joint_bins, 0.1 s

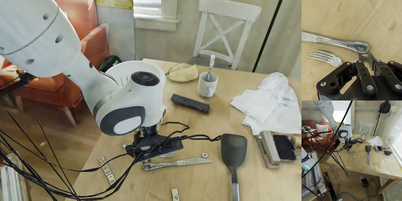R joints -4 21 0 -136 -2 155 -79, 488 -27 40, -5 0 -100, -98 20 5, 17. Camera 318 -369 680, 36 63 -69, 85 -53 -3

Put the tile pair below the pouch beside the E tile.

124 121 128 115 125 134 119 0
